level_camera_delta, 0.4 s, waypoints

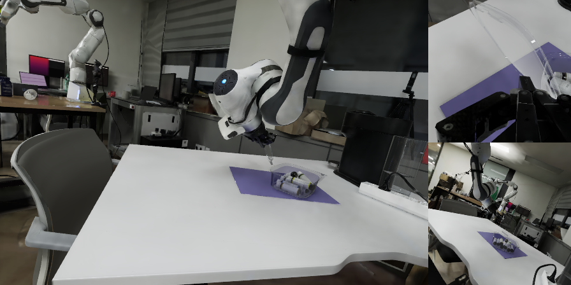R 197 137 786, 51 52 68, 80 -1 -60, 1. Camera 275, 3 20 98, 99 -15 0

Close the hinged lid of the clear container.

R555490459483503514499
